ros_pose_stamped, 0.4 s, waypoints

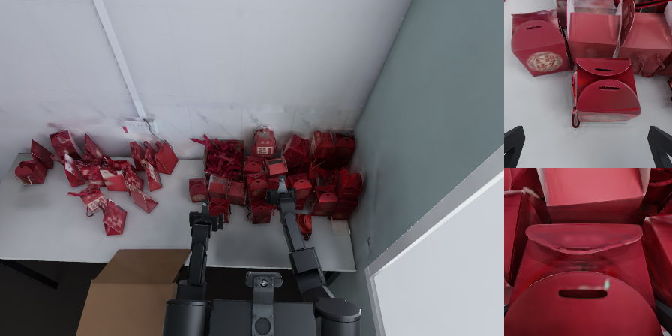R 612 -90 163, 76 10 -64, 13 -99 0, 88. L 475 224 168, 76 -3 -65, -4 -100 0, 99. Camera -113 43 1385, 57 0 -82, 3 -100 2
right_pose: {position: {x: 0.6116, y: -0.0905, z: 0.1635}, orientation: {x: -0.903, y: -0.059, z: -0.424, w: 0.030}}
right_gripper: {position: 0.0882}
left_pose: {position: {x: 0.4754, y: 0.2235, z: 0.1676}, orientation: {x: 0.908, y: -0.018, z: 0.418, w: 0.010}}
left_gripper: {position: 0.0987}

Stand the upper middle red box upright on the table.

right_pose: {position: {x: 0.6051, y: -0.0913, z: 0.1800}, orientation: {x: -0.904, y: -0.059, z: -0.423, w: 0.030}}
right_gripper: {position: 0.0832}
left_pose: {position: {x: 0.4752, y: 0.2235, z: 0.1674}, orientation: {x: 0.908, y: -0.018, z: 0.417, w: 0.010}}
left_gripper: {position: 0.0998}
